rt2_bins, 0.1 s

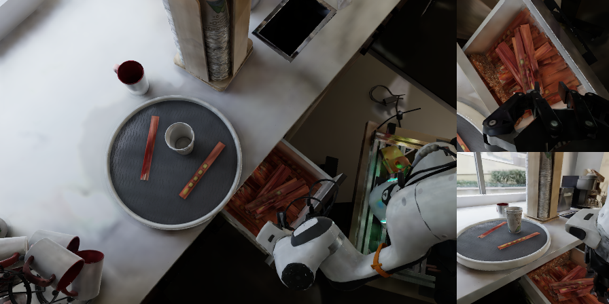R 365 184 27, 4 -36 -93, -42 84 -35, 34. Camera 524 262 1131, 6 -23 -97, -97 -26 0

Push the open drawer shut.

0 122 137 126 132 123 117 183
